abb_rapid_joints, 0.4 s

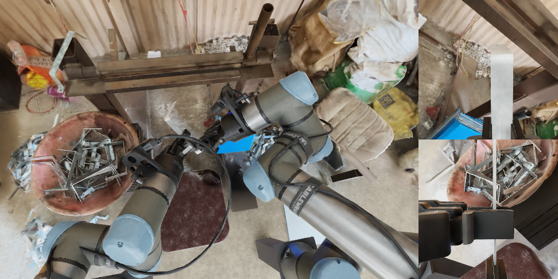R joints -56 -88 -116 -39 132 -11, 410 -1 726, -8 75 -66, 79 -36 -50, 2. L joints -106 -76 -137 0 82 -46, 438 30 744, 79 -36 -50, 9 -74 66, 18. Camera 228 23 1286, 33 -11 -94, -16 -99 6
T_ROB_R: MoveAbsJ [-56.1,-88.5,-116.2,-39.2,132.1,-10.8], vmax, fine, tool0;
T_ROB_R: g_MoveTo 2.2;
T_ROB_L: MoveAbsJ [-105.9,-75.6,-136.9,0.4,82.3,-46.0], vmax, fine, tool0;
T_ROB_L: g_MoveTo 18.0;

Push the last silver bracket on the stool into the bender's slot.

T_ROB_R: g_MoveTo 42.7;
T_ROB_L: g_MoveTo 0.4;
